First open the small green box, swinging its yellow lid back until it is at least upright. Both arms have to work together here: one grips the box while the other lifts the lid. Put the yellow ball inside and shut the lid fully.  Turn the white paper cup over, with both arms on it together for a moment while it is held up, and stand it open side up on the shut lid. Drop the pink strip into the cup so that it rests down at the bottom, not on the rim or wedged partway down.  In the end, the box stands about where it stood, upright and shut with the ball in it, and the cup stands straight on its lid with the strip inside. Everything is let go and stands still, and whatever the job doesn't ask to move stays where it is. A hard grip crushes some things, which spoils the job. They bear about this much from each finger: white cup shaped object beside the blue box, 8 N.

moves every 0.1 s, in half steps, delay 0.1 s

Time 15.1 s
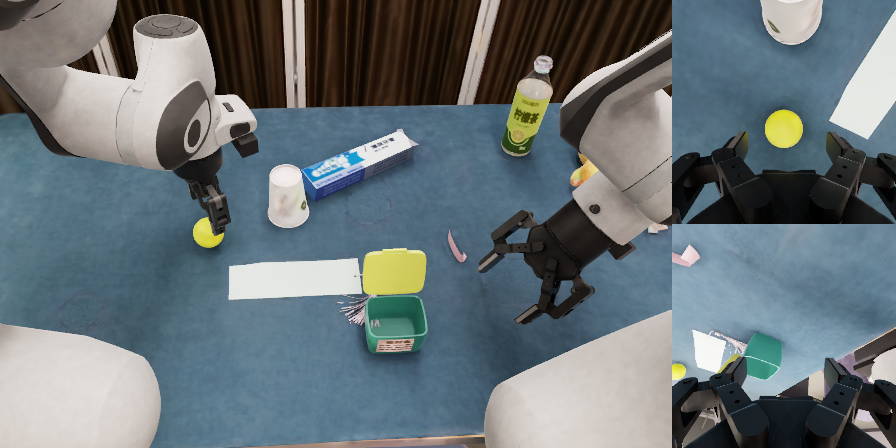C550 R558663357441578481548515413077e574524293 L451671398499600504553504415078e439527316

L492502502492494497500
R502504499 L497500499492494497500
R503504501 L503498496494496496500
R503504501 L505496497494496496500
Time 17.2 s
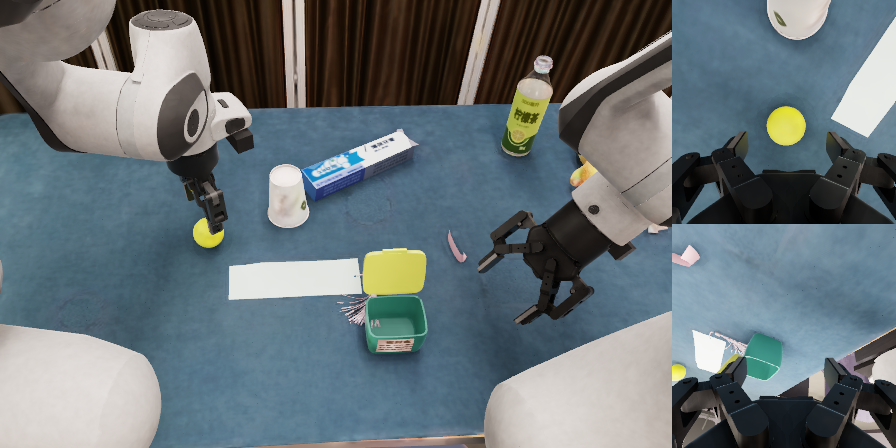C550 R558664357442579481548514413077e574524292 L449672398499600500556500417076e439527318

L500548500502500499493
L500564500
L501570502
L499572503
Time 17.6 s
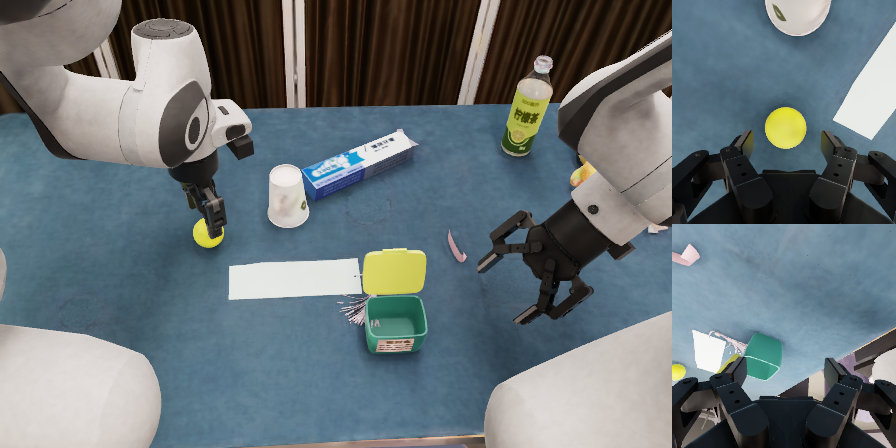C550 R557664357442579481548514413077e574524292 L449676398499600499556500417068e439528321

L500556504
L501538506
L500522509
L502512513
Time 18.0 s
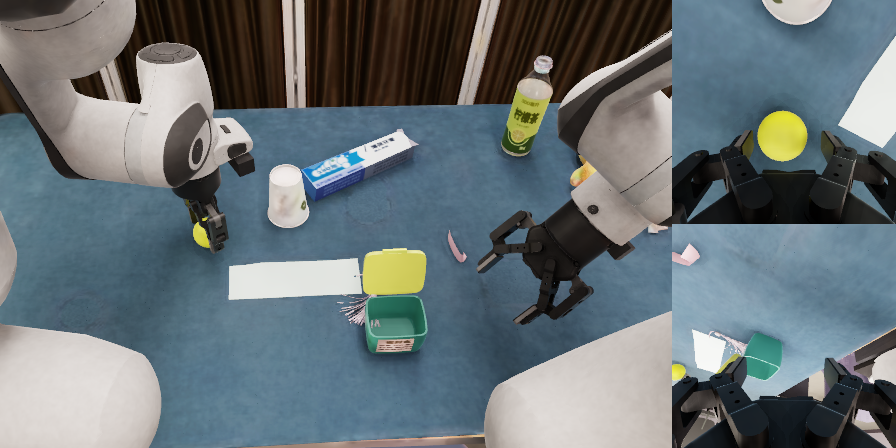C550 R557664357442579481548514413077e574524292 L449683397500600499556499417068e440531327

L502508513504502500460
L500508509502502499460
L500508504502502499460
L499508503500502500460
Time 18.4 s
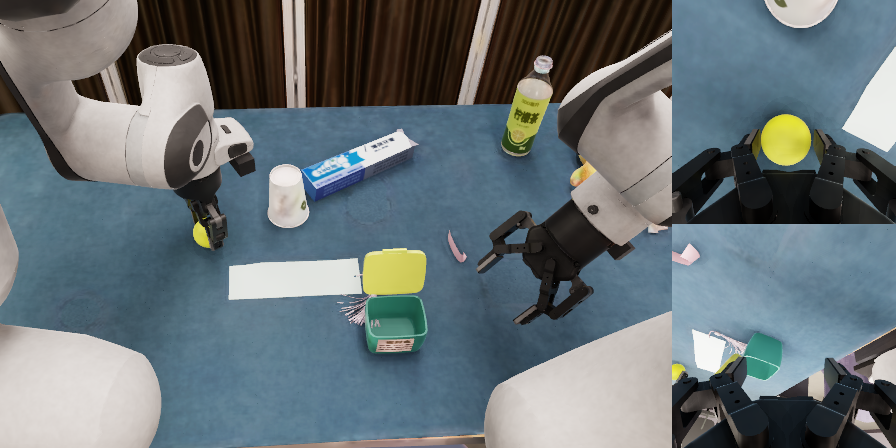C550 R557664357442579481548514414077e574524292 L449683398500600500556500417049e440531328

L500504500500502500460
L500502500500502500462
L500502500500500500462
L499502498500500500462
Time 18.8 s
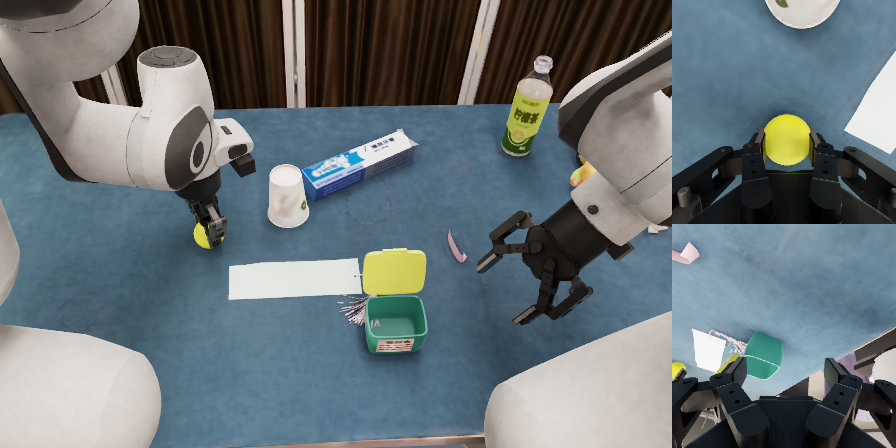C550 R557664357441579481548515413077e574524292 L449684399500600500555501417038e440532328

L499474498
L499444498
L503404496
L506368490498498501490
L512336483498494501490
